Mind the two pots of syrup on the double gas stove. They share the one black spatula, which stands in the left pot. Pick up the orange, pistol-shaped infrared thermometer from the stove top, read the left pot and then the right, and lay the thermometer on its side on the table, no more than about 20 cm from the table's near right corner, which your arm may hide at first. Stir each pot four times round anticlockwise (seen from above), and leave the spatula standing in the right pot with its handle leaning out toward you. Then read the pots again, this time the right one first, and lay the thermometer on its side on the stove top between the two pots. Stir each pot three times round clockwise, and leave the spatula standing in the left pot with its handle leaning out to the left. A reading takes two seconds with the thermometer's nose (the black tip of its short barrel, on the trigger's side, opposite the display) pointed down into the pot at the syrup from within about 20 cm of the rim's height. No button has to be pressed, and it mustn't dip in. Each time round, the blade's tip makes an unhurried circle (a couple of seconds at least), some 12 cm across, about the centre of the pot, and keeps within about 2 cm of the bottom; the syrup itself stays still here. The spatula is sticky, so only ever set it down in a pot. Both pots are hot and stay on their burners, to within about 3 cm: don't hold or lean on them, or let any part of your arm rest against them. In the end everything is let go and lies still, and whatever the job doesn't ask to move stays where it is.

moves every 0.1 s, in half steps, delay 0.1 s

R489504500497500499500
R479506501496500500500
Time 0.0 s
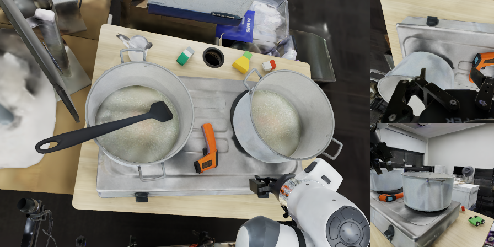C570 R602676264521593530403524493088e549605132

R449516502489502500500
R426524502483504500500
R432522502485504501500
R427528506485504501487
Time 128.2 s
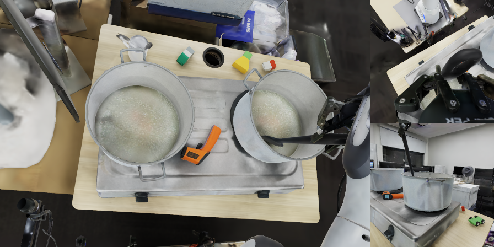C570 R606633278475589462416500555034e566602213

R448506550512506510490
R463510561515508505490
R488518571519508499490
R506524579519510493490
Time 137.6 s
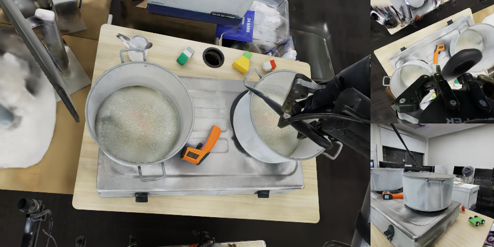C570 R566599277492599492410496544034e556593188

R414502475496478500490
R429500477496482500490
R428500478496482500490
R424500480496480500490
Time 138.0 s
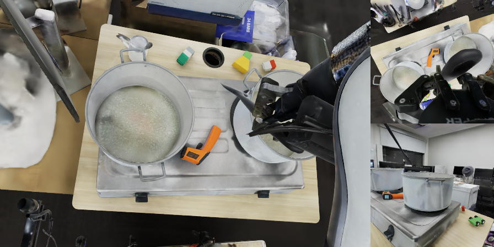C570 R554599275493599491406496534034e555593186

R413502479496478500490
R431502481496482500490
R427502483494482500490
R424504486494482500490
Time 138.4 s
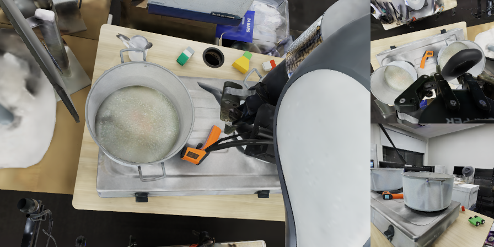C570 R543599274495599491403497525034e554592185

R413504486494480500490
R408516494491480504490
R407530503489482504490
R421534511487486505490
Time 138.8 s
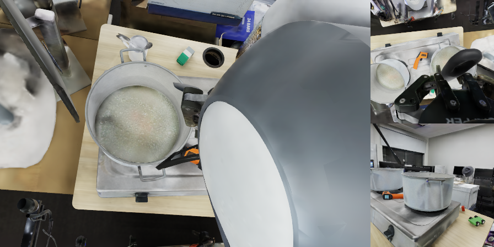C570 R530600272496599489401498515034e552593186

R432550524485492506490
R437560532486496508490
R445566536486498508490
R448572537486500508490
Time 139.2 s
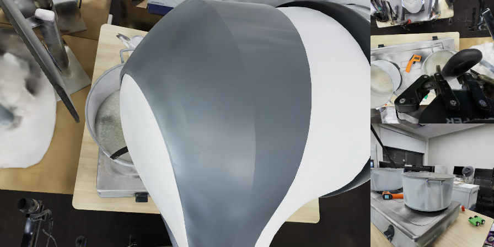C570 R521607275496599483401497510034e550593189

R448576537484500508490
R448576537485502510490
R450578536485502510490
R450578538485502510490
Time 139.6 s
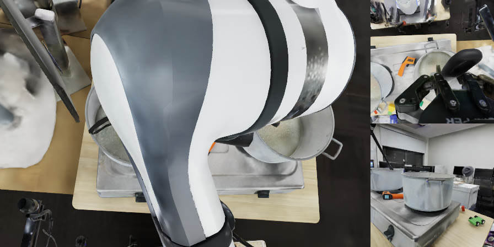C570 R514618280494597477401496510034e548594193

R452576537485502510490
R462574540486504508490
R471574543487506505490
R495556538491508499490
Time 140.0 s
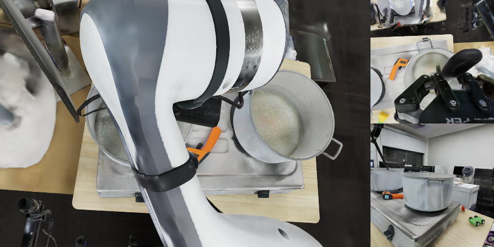C570 R508630286491595471401495512034e546595198

R516540530493510494490
R538516511494512489490
R556502496494512485490
R558492474491514486490
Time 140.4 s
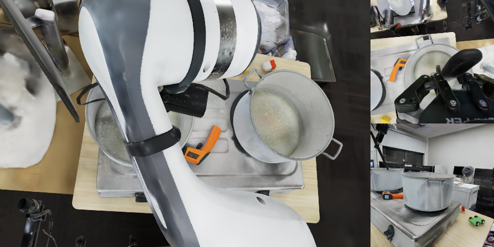C570 R510637289494595468401499516034e545597202

R554486452484514487490
R537482433479514491490
R522480421476514494490
R499480419477514500490
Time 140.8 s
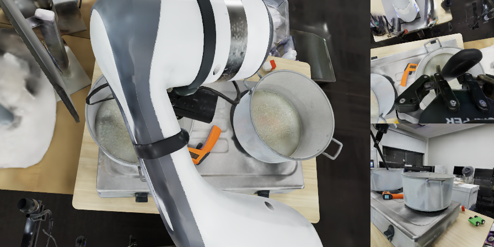C570 R515636285498593464403506522034e546596201

R478480420477514507490
R454480430478514515490
R439480440481514518490
R429484459486514520490
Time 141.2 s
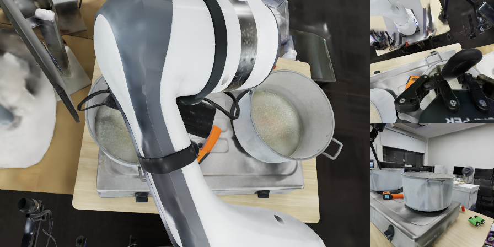C570 R512634276493590457404506528034e547595198

R424486475489514521490
R425492500497514520490
R427498523503514520490
R440504544508514516490
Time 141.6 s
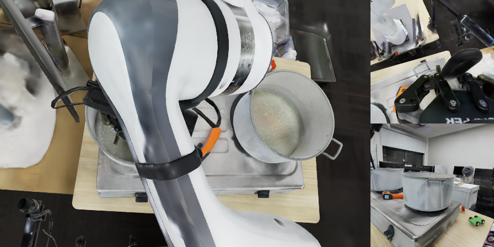C570 R501632274483588455406499534034e547595197

R451506557512514515490
R470510567514514510490
R485512574515514505490
R507512570513514499490
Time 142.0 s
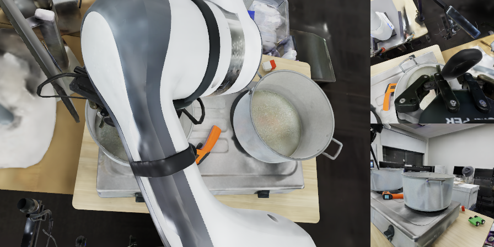C570 R495634282476590464409491540034e546595197

R527514567512514493490
R550512552508514486490
R562508539504514483490
R561502515500514483490
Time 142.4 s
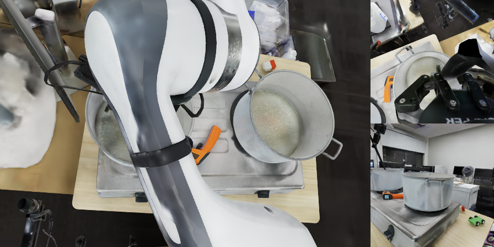C570 R498636289477593472411492545034e546595198

R559498499496514482490
R542496493496510489490
R533492475490508491490
R528490462486508492490
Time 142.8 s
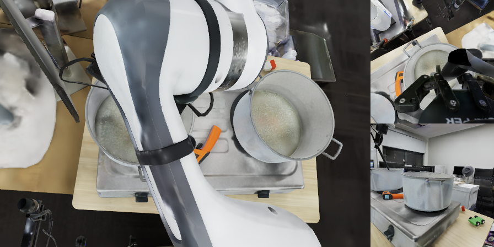C570 R505637291483595474414499551034e546595198

R526490456485508493490
R523490466487506494490
R518490468489506498490
R512492470489506498490
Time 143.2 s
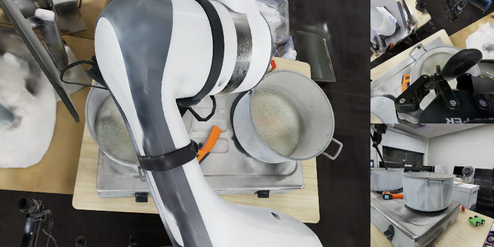C570 R506636287485594470416503554034e547595197

R510492469487506499490
R507490467487504501490
R504490466485504501490
R502488467486504503490
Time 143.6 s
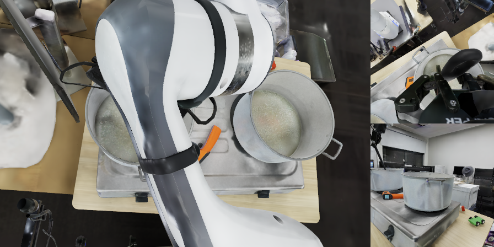C570 R507636285486594468417506555034e547595197

R500490472489504504490
R500490477491502504490
R501492480491502504490
R499492481491502505490
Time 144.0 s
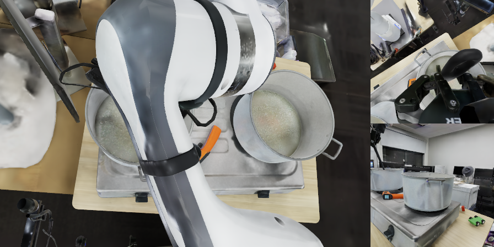C570 R507636283486593466418508556034e547595196

R500492483493502505490
R500492483493500505490
R501492487493500505490
R503494490
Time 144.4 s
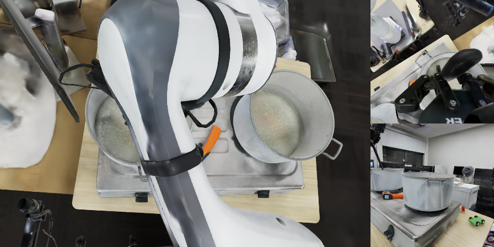C570 R507635282485592465418508556034e547595196

R501496497
hold
hold
hold
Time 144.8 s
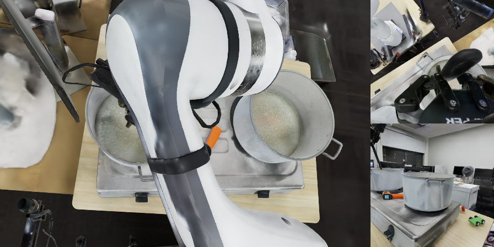C570 R507635281483591463418508557034e548595196

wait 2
R501500504
hold
R491494488496504501490
R479490472491508505490
R461486464489512511490
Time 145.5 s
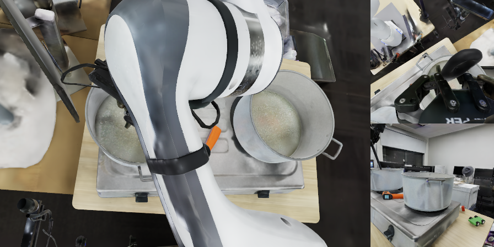C570 R507634280483591462418508557034e547595196

R447484460490516514490
R435488475495516515490
R428494491498516518490
R429502516506518517490
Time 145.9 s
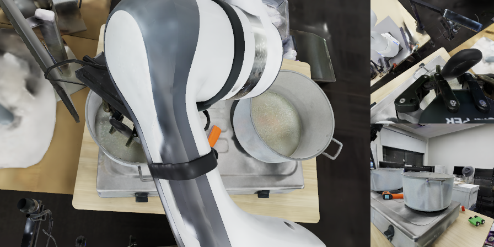C570 R499631276474587459420505560034e548594195

R431508539510518515490
R445514557515520511490
R455516568518518508490
R476520578519518504490
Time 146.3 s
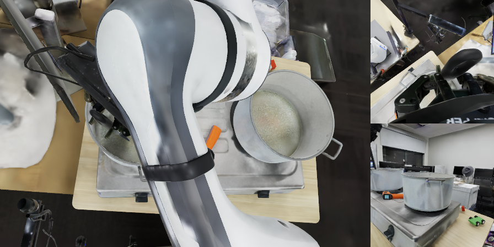C570 R490631281465587465424496565034e547594195

R490524581519518499490
R512526577519520493490
R532526573517520487490
R551524556513518482490
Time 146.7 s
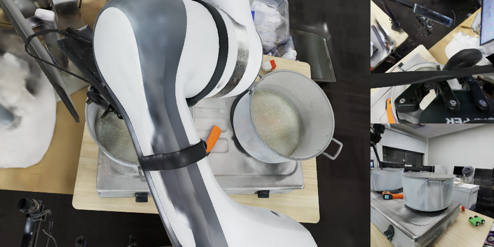C570 R489633291462589475429490570034e547595196

R561522543509518479490
R563518521504518477490
R562514506500518478490
R552508480495516481490
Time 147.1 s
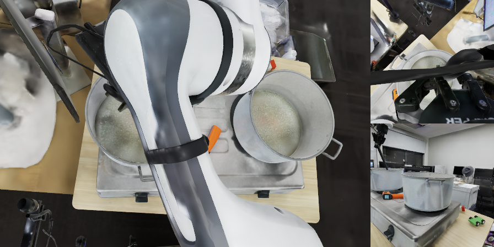C570 R497636295469593479434494575034e547595197

R546504459489516483490
R529498440485516489490
R514496430484516491490
R493494430484516497490
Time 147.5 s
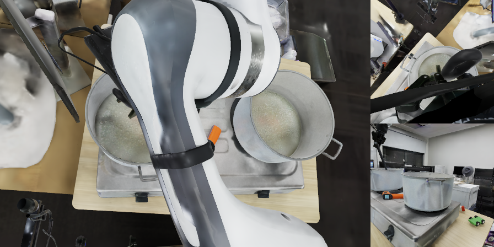C570 R502635291473593476439503579034e548594195

R473492433484516504490
R448492447487516511490
R435494458489516515490
R428496480493516515490
